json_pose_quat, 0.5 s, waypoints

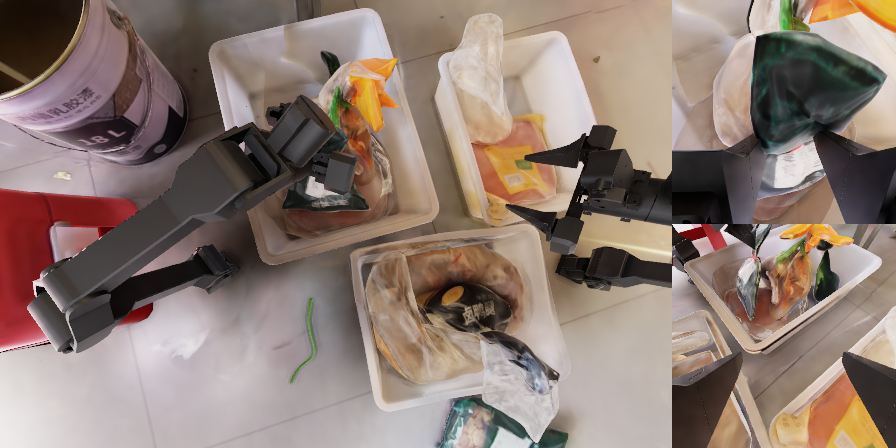R 152 -128 287, 32 69 -65, 91 -41 1, 86. L 219 216 216, 44 -32 -84, -33 -92 18, 34. Camera 38 197 723, 11 -4 -99, 0 -100 4
{"right": {"position": [0.152, -0.128, 0.287], "rotation": [0.225, -0.762, -0.492, -0.356], "gripper": 0.086}, "left": {"position": [0.219, 0.216, 0.216], "rotation": [0.133, 0.948, -0.141, 0.252], "gripper": 0.034}}

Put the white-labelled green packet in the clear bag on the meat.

{"left": {"position": [0.222, 0.217, 0.202], "rotation": [0.119, 0.953, -0.142, 0.240], "gripper": 0.000}}
